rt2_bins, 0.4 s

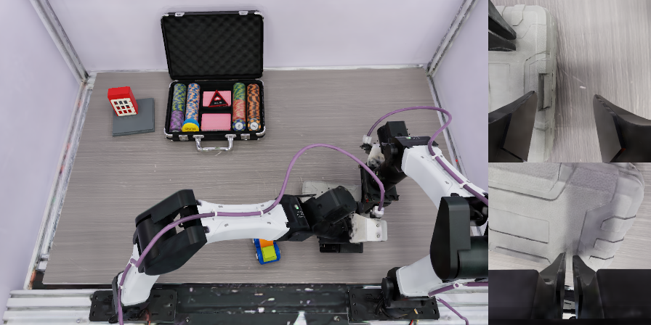R 224 -262 66, 6 20 -98, 0 -98 -20, 7. L 156 -197 80, 11 -71 -70, -97 7 -22, 59. Camera -156 19 971, 49 2 -87, 0 -100 -2

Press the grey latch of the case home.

0 127 104 158 127 128 127 26 127 135 139 127 127 127 0
